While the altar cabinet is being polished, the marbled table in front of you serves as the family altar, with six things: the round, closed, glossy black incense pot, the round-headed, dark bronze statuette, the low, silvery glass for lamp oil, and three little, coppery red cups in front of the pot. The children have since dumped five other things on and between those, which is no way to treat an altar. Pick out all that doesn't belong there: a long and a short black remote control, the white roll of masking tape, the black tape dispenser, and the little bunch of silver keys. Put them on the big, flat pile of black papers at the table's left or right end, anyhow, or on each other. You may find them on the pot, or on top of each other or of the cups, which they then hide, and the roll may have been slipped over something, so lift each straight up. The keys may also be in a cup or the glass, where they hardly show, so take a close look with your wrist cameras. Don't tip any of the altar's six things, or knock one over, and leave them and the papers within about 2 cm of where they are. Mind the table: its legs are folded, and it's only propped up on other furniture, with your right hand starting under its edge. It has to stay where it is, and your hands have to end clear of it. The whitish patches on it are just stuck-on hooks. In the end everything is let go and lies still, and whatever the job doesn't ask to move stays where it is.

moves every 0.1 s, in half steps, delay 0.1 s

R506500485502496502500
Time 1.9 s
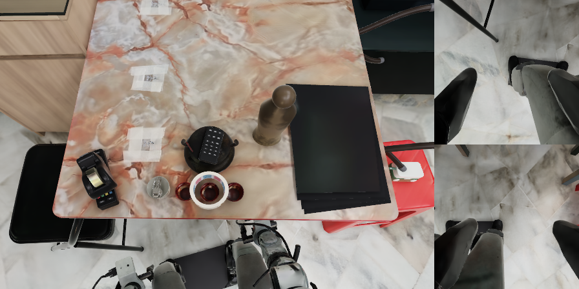C569 R534744272489590542597501525075e539659235 L438751235483593532593504537075e456661209

R514502470503492505500
R519490450507484509500
R523478438511476512500
R527448435512468516500
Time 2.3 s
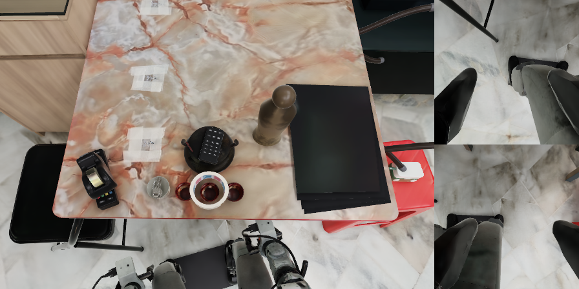C569 R538745262484590541596504529075e544660224 L438751235483593532593504537075e456661209

R527428437514464518500
R523402449511460522500
R522394444503458523500
R512376459501458524500
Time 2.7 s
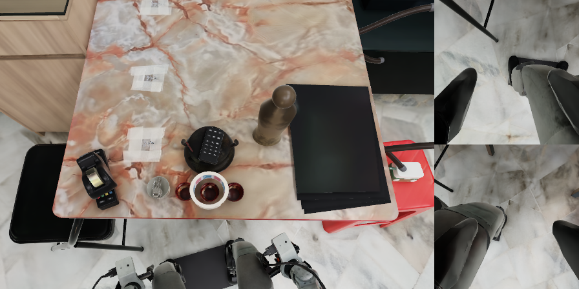C569 R545732251466585541586509551074e554655204 L438751235483593532593504537075e456661209

R501362478505458525500
R492352499505458523500
R486350502503456523500
R472350512499456520500
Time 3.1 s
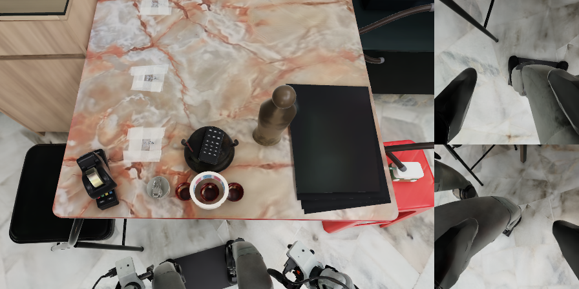C569 R545709245446579528566520572074e566643196 L438751235483593532593504537075e456661209

R465350517500454518500
R450362538501454510460
R443376551501454506460
R436402568502460498470
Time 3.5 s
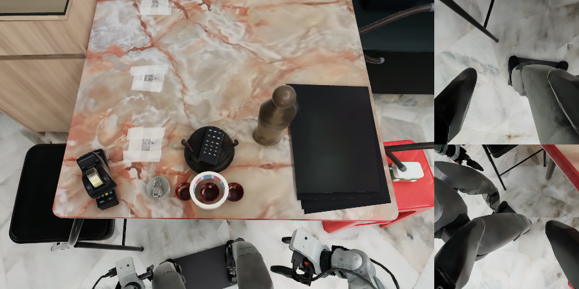C569 R539685249434575509539524589050e575634203 L438751235483593532593504537075e456661209

R439426576503468492489
R442444569504474484500
R448454559503478480500
R449456548505480478500
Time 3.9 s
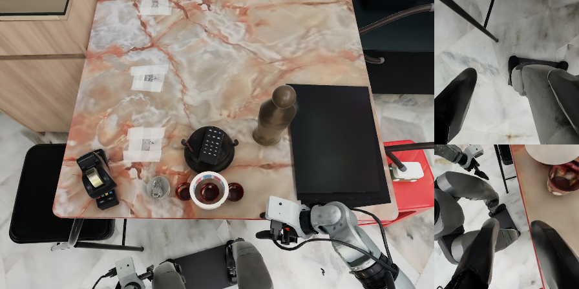C569 R526670265437578499518515597030e578633227 L438751235483593532593504537075e456661209

R452458542505482476500
R453464534506484473500
R454466530506484471500
R449482521507482465500
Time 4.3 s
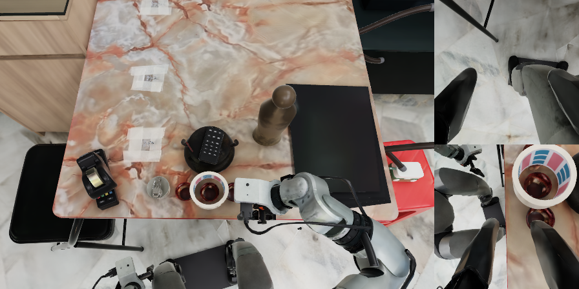C569 R516662273447585497505507600030e572629246 L438751235483593532593504537075e456661209

R445494519507480461500
R448504509505484460500
R455510504505488460500
R467508502504494468500
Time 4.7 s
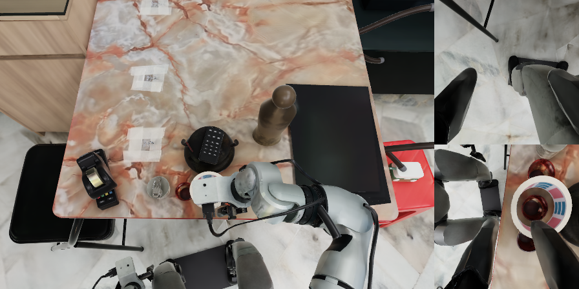C569 R503659275470595494487502599030e555620263 L438751235483593532593504537075e456661209

R475502505505498475500
R489498509506502489500
R495492509504504499500
R496488512503504505500
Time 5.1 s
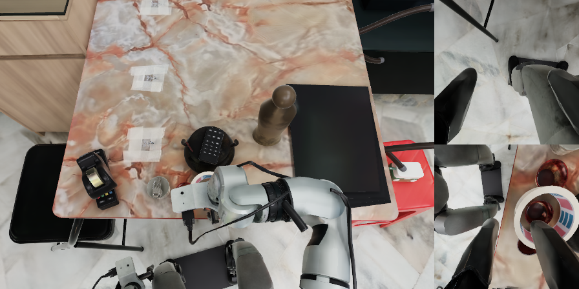C569 R499661273485599494482503598030e544617267 L438751235483593532593504537075e456661209

R494486511505504505500
R492486511505504505500
R492484511505502505500
R493486509503502505500
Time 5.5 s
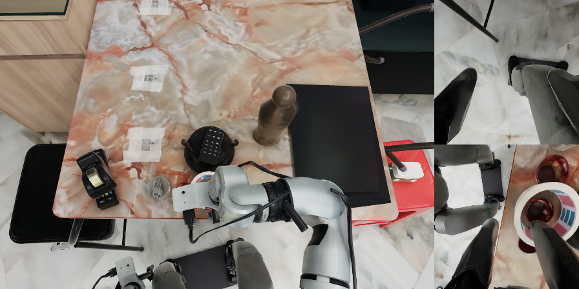C569 R500661274485599495484503599030e544617267 L438751235483593532593504537075e456661209

R493490505
R497494504
R498496502
hold
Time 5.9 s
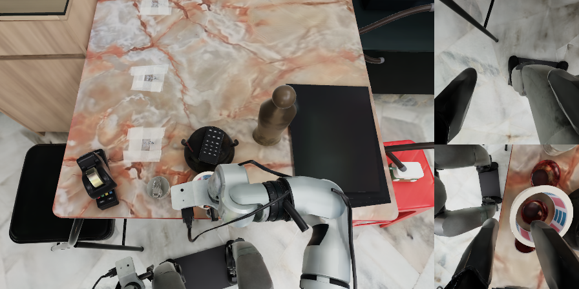C569 R499660275484599496484501599030e544616267 L438751235483593532593504537075e456661209

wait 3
R504516501
R508532503
R506546503
R503548505
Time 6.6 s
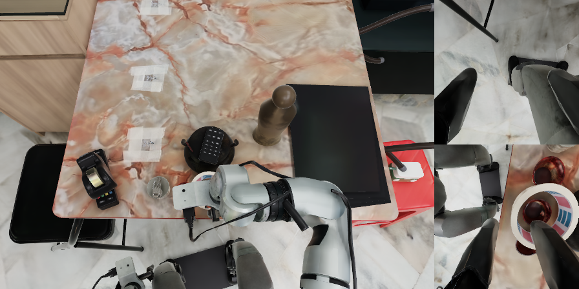C569 R499663275483599495485502599030e545618267 L438751235483593532593504537075e456661209

R502546502
R502542502
R502532500
R500524500
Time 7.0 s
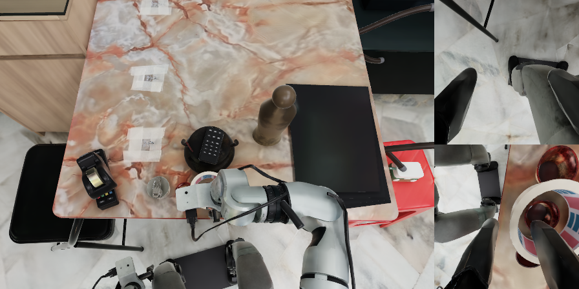C569 R500670275483598496485502599030e545623266 L438751235483593532593504537075e456661209

R500514498
R500510498
R503506496500498500470
R503506496500498500470
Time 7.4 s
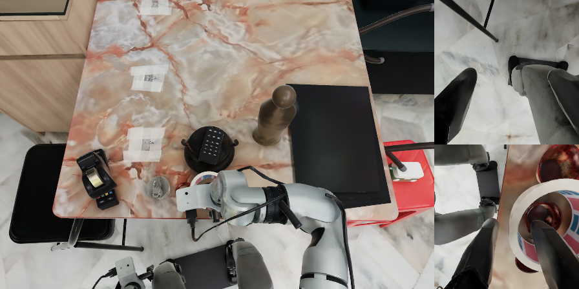C569 R499672275483598496485501599023e545625266 L438751235483593532593504537075e456661209

R503506496500498500485
R503506496498500500490e504490503
R503506496498500500490e504488503
R503506490494500499490
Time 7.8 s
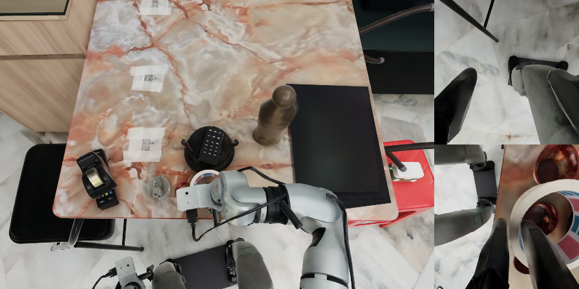C569 R499672276482598498485499599011e546625266 L438751235483593532593504537075e456661209

R503496494
R503486496
R502470498
R498456502
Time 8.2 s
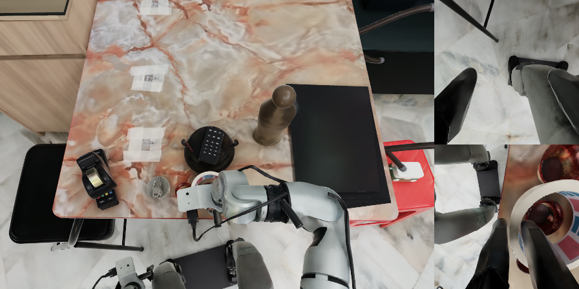C569 R500672275484599496485502599011e546623266 L438751235483593532593504537075e456661209

R495456503
R496462501
R496476501
R496486501
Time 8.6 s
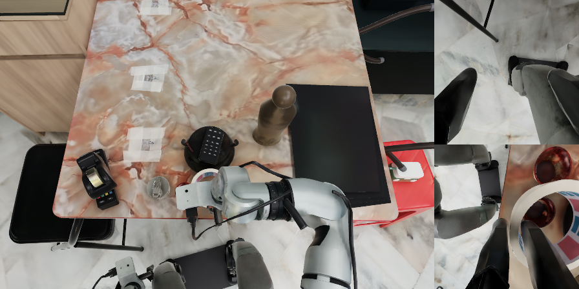C569 R500666275484599495485502599011e546619267 L438751235483593532593504537075e456661209

R495492503
R495492503
R495492503
R495492503
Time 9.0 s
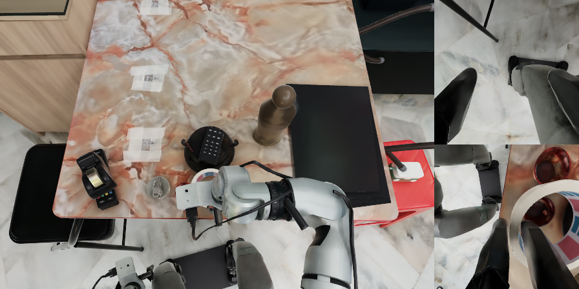C569 R500665275484599495485503599011e546618267 L438751235483593532593504537075e456661209

R495494503
R497496504
R498498502
hold
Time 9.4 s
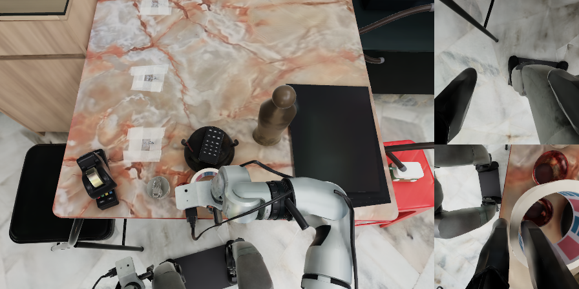C569 R500665275483598496485502599011e546618267 L438751235483593532593504537075e456661209

hold
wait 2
R521498497498504500490
R543498496494508501490
R577496494490516501490
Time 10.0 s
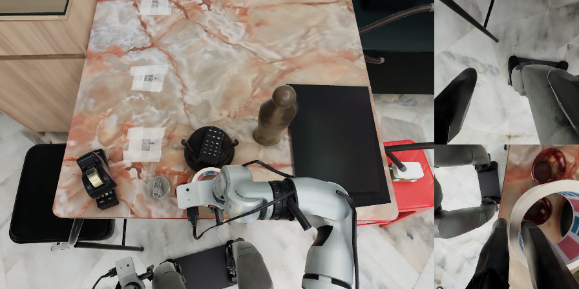C569 R502664276483598496487502599011e548617266 L438751235483593532593504537075e456661209

R594492495488520502490
R606492510494532503490
R608494525497540504490
R605504541500548500490
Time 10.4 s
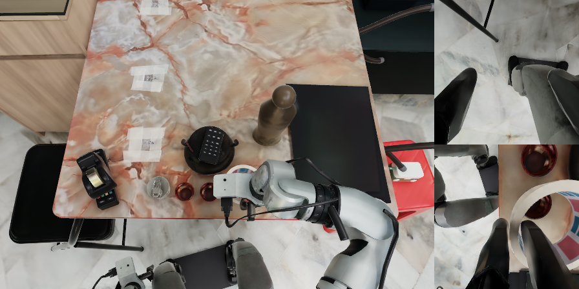C569 R521664277482598495505506600011e563615259 L438751235483593532593504537075e456661209

R602514550502552500490
R604522554502556498490
R609524557505558497490
R612520556505560497490
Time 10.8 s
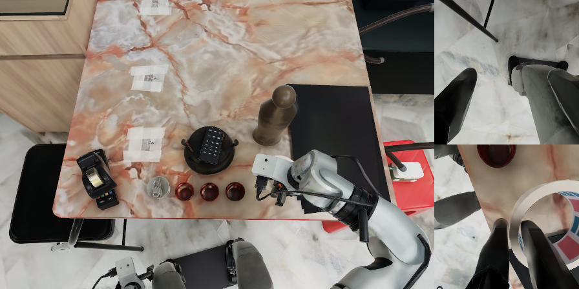C569 R540667285483599500537506593011e571614251 L438751235483593532593504537075e456661209

R618518550503562496490
R624510541503564496490
R627504533503564496490
R628502521503564496490
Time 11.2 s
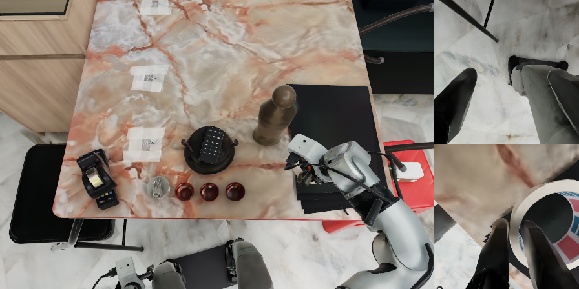C569 R559670293486599507568504573011e573615249 L438751235483593532593504537075e456661209

R631500514503566496490
R631500500501566496490
R628500491501566496490
R609512483501556496490
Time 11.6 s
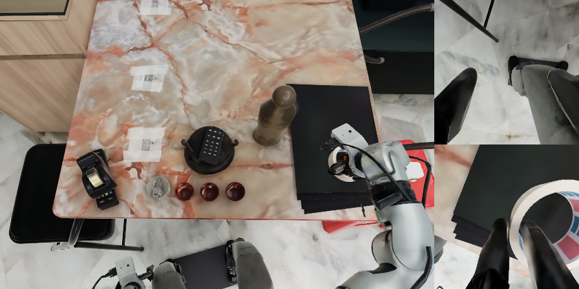C569 R577670296490599513589503546011e573615249 L438751235483593532593504537075e456661209

R596522479499548496490
R565534481499532496490
R545544480497518494490
R529540482495508493490
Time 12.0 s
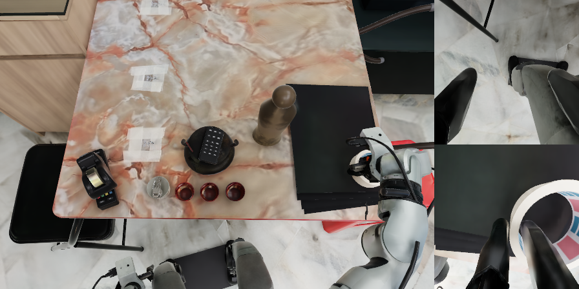C569 R591674295494598517598503519011e570618252 L438751235483593532593504537075e456661209

R517532490
R515520490497502495490
R520512485495502493490
R517510482495500493516
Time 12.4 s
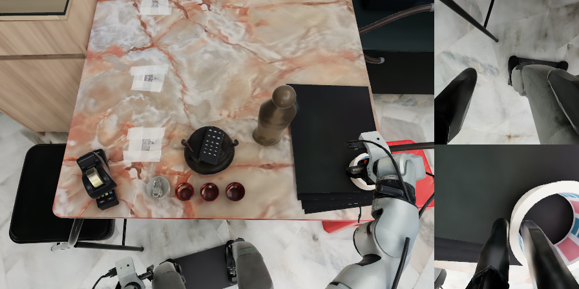C569 R591678296494598518599503517011e569620253 L438751235483593532593504537075e456661209

R517510482495502495516
R512508484495502495512
R512502489
R512502487
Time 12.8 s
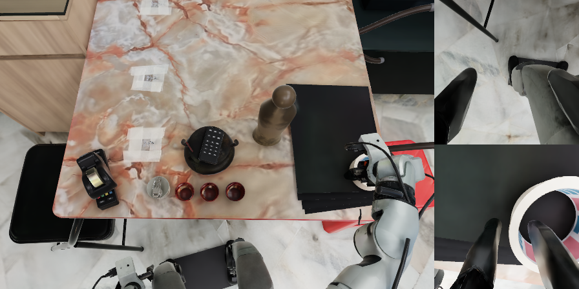C569 R593679295495598517599502517025e569621252 L438751235483593532593504537075e456661209

R512502489
R507502493
R505500497
R503500496
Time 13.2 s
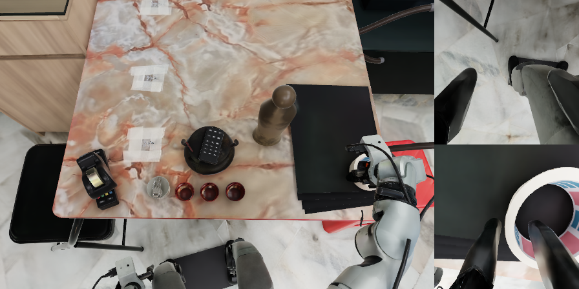C569 R594680294497599516599501516026e570621252 L438751235483593532593504537075e456661209

hold
hold
hold
hold
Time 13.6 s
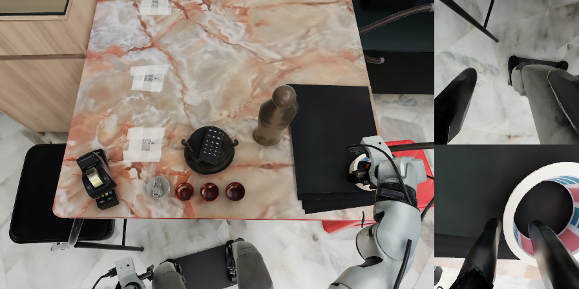C569 R594680293497599515599500516026e570620252 L438751235483593532593504537075e456661209

hold
R500474500
R502450500
R487438504501496504500
R471444506503492505500
R433466515509486505540
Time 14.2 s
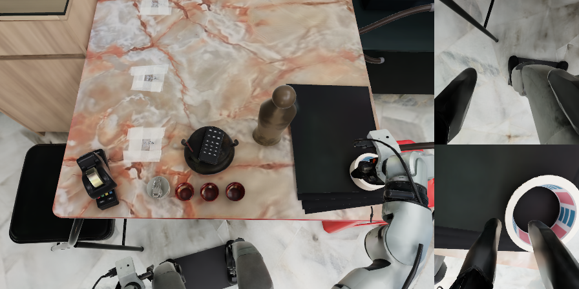C569 R594671294497598517599501516026e572617250 L438751235483593532593504537075e456661209

R395486530515480510540
R362508534520474517526
R357516531524474517507
R348516522526476520500
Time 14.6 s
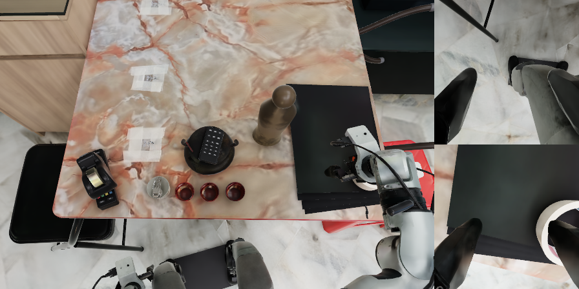C569 R578671296491597523596503527066e575617246 L438751235483593532593504537075e456661209

R344502521530478520500
R348484516532482520500
R353472512534484521500
R358458517534488519500
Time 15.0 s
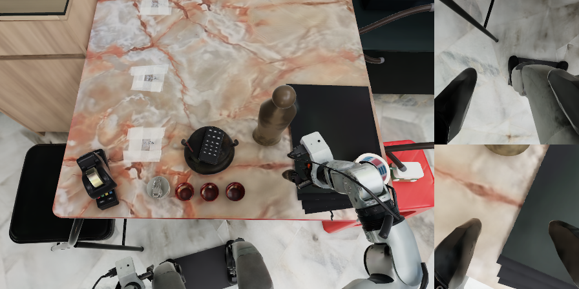C569 R552675298477591534591508540066e574627244 L438751235483593532593504537075e456661209

R364448524532492518500
R372436537528498516500
R381430544524502513500
R393432558515514510500e424494568
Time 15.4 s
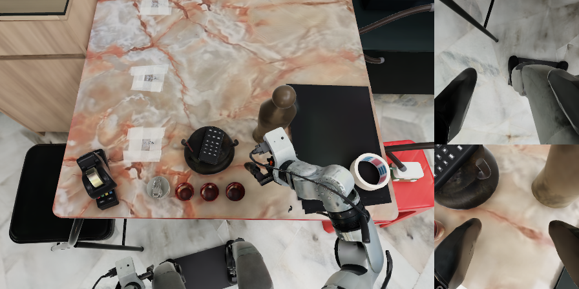C569 R527666304467580550589509545066e565636249 L438751235483593532593504537075e456661209

R404442566503522505500e413474573
R418470566486536498500
R430500557473546492500
R449520531463552487500
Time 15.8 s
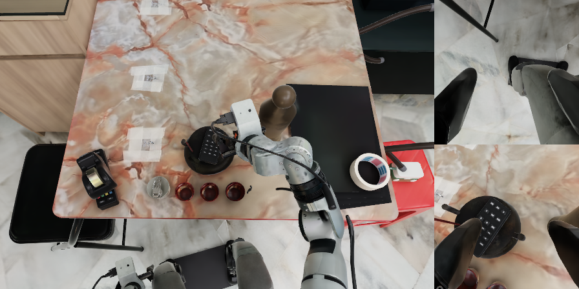C569 R510655316474579556595509531066e548632262 L438751235483593532593504537075e456661209

R462526513462552485500
R473522492463546487500
R480514485467540489500
R486508482477530493500
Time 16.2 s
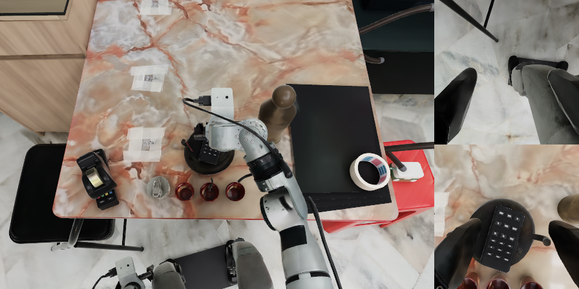C569 R503658318496591542600504501066e531624267 L438751235483593532593504537075e456661209

R484502482482520496500e458476496
R485496488492510499500
R490490497
R494488503
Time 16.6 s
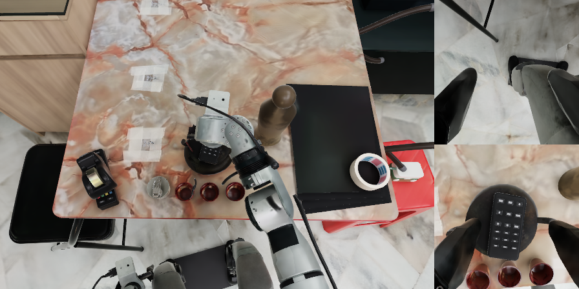C569 R502660315503595530599501487066e525620267 L438751235483593532593504537075e456661209

R490490503
R488490502
R488490502
R490490503
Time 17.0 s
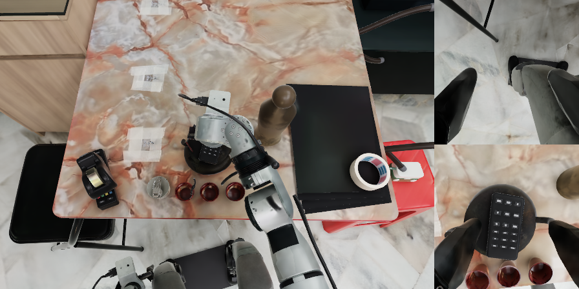C569 R502660315504595530599500487066e525620267 L438751235483593532593504537075e456661209

R494492503
R496494501
hold
hold
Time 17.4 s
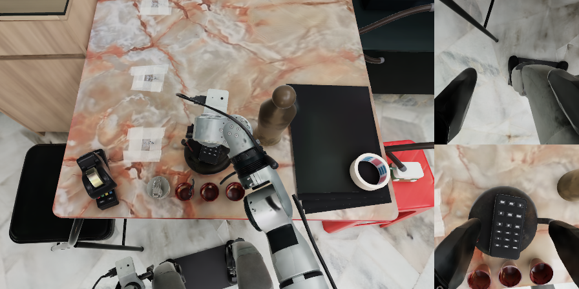C569 R501659316504595532599500488066e524620267 L438751235483593532593504537075e456661209

hold
hold
R498516498502500498500
R496530497
R496536499506500499500
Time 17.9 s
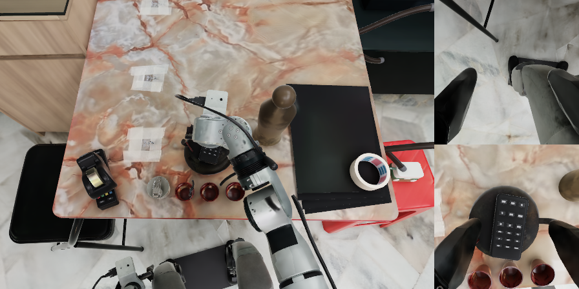C569 R500660315503595532599500488066e524621267 L438751235483593532593504537075e456661209

R497536504510500499500
R497532506508500499500
R497526508506500499500
R499520506
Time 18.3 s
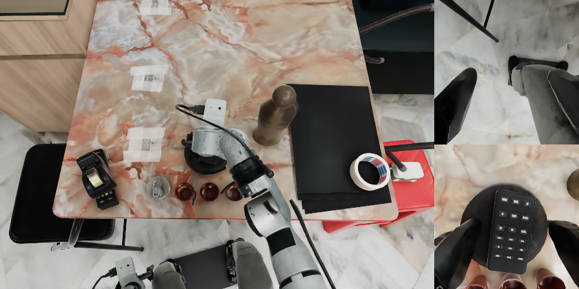C569 R500667315504593536599500488066e525627265 L438751235483593532593504537075e456661209

R504520503
R504514501
R502508500
R502506500500500500460
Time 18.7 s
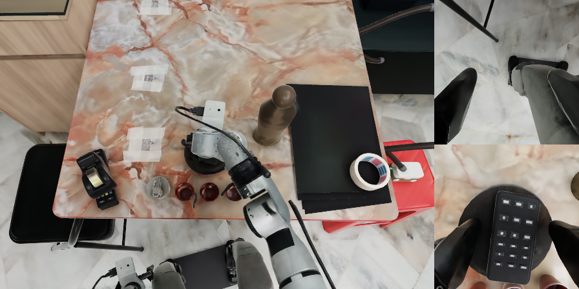C569 R500669316505593537599500488066e525627265 L438751235483593532593504537075e456661209

R502504498500500500460
R502502500500500500460
R502502500500500500460
R502504500498500500460
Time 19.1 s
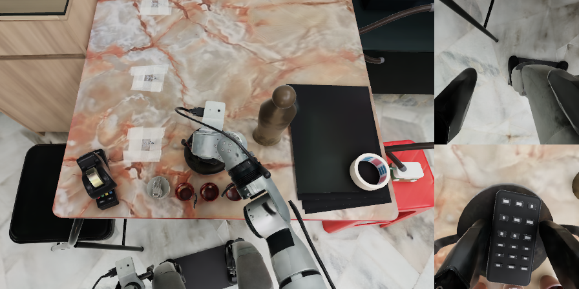C569 R500670316504593537599500488047e525628265 L438751235483593532593504537075e456661209

R502504500498500500460
R502494498
R502484498
R500468500
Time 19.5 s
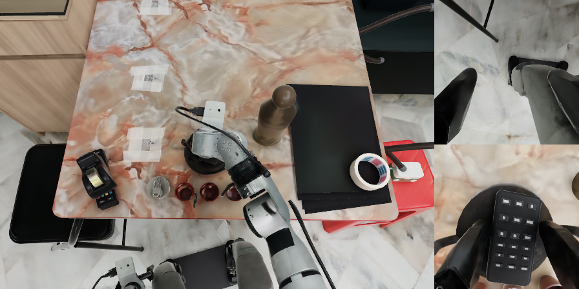C569 R500670316505593536599499488047e525627265 L438751235483593532593504537075e456661209

R496454501
R494456501
R494464499
R494476501
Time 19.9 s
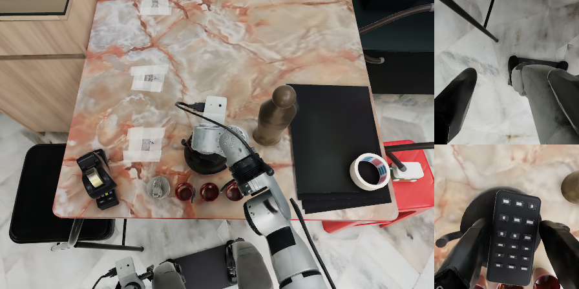C569 R501664316506593536599498488047e525625266 L438751235483593532593504537075e456661209

R494482503
R494488501
R496492501
R496492501
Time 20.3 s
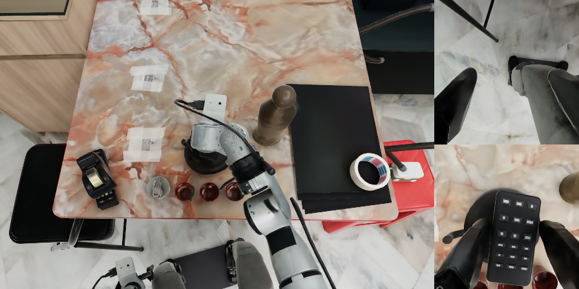C569 R501662316506593536599498488047e525624266 L438751235483593532593504537075e456661209

R494494501
R496496501
R496496501
hold
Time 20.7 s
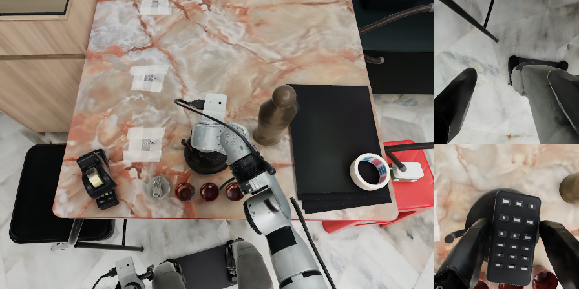C569 R500662316505593536599499488047e525624266 L438751235483593532593504537075e456661209

hold
hold
R503492505508496503490
R507484509515492508490
R513466510528486514490
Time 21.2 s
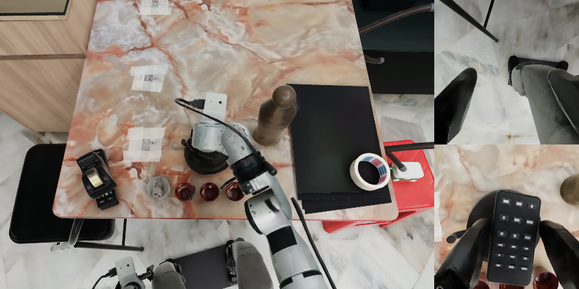C569 R500662316504593537599500489047e525624266 L438751235483593532593504537075e456661209

R519454507538482519490
R529450492545484522490
R537450477547486523490
R553472455542494520490
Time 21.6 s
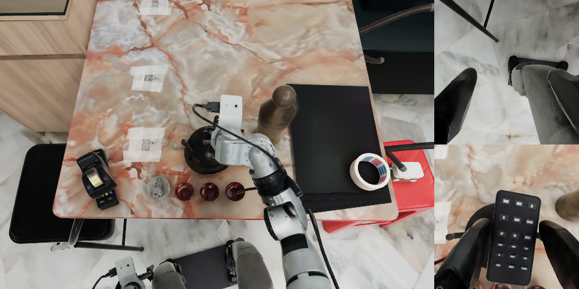C569 R506657317490582556599513498047e536636262 L438751235483593532593504537075e456661209

R569490441534500515490e559582423
R584516433523512511490e555574411
R597528437515522508490
R612538449506532503490
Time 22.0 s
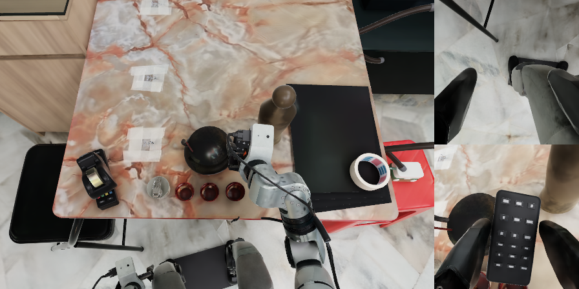C569 R519659306486572568598522498047e547650248 L438751235483593532593504537075e456661209

R622538462500540500490
R633534486496550499490
R639532503492556499490
R640524525490562501490
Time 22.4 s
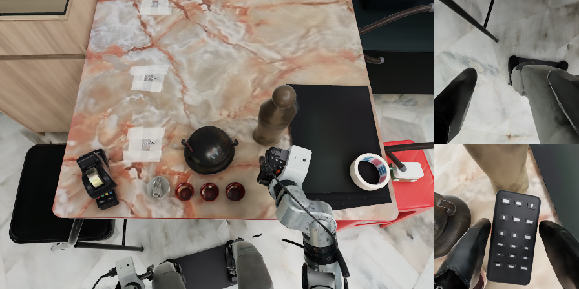C569 R537665299498572569595523479047e554655236 L438751235483593532593504537075e456661209

R640524537486566500490
R631520544483568504490
R626522541481570505490
R609526529475574509490
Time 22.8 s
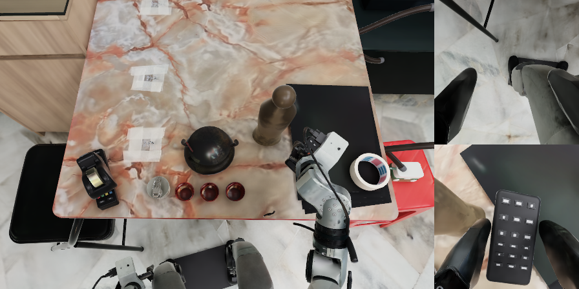C569 R560667308523576560578523441047e556650242 L438751235483593532593504537075e456661209

R599528517470576510490
R573534498466576512490
R557538480462576511490
R529542462462568509490
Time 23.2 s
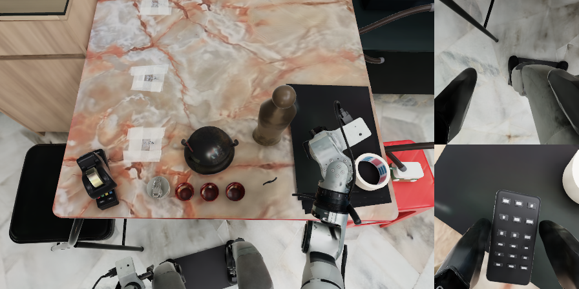C569 R573670314536587535543518412047e552642254 L438751235483593532593504537075e456661209

R513542449461560507490
R504548454469542502490
R503550464478528499490
R507544477488512496490
